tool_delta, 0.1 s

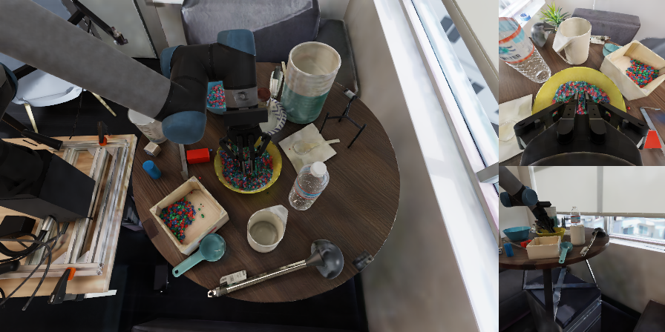R -6 544 274, 7 80 -60, -99 -2 -14, 12. Camera 607, 0 89 45, 100 0 0

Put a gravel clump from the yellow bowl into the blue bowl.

R495506437502489500488
